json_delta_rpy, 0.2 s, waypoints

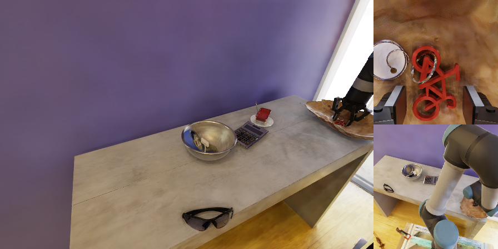R 393 -165 31, 6 0 -100, -100 1 -6, 41. Camera 138 768 477, 73 -40 -56, -49 -87 -1

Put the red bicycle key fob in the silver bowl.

{"arm": {"position": {"x": -0.2, "y": -0.8, "z": -1.5}, "rotation": {"roll": -0.1, "pitch": 0.1, "yaw": -0.1}, "grip": 0.47}}
